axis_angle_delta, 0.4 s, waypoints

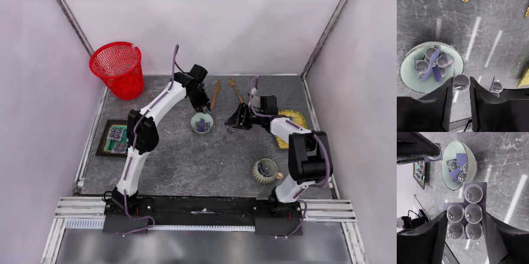R 352 -129 114, 42 76 -49, 21 -61 -77, 50. L 425 -19 122, 28 -29 -91, 25 -90 37, 22. Camera -170 -23 956, 49 4 -87, 2 -100 -4

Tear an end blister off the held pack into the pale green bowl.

right position: 0.3 -0.1 0.2; rotation: -0.02 -1.00 -0.07 1.1; gripper: 4.3
left position: -0.9 2.8 -4.7; rotation: 0.88 0.46 -0.11 7.5; gripper: 1.7
